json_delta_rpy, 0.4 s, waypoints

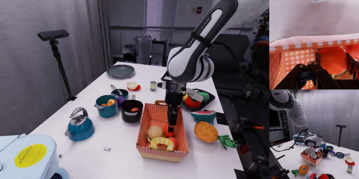R 513 25 52, -4 34 -94, -14 93 34, 47. Camera 518 512 525, 27 -81 -51, -95 -32 0

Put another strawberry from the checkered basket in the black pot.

{"arm": {"position": {"x": -5.8, "y": -1.7, "z": 6.9}, "rotation": {"roll": -0.2, "pitch": 1.1, "yaw": 0.3}, "grip": 0.08}}
